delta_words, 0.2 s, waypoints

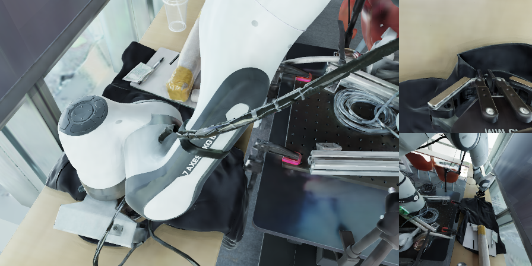R -156 688 278, -1 100 -2, -97 -1 23, 14. Camera 749, 0 81 59, 100 0 0

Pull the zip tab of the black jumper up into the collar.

R left 10 down 6 near 22 tipaway 1 cw 2 tipright 1 close 14
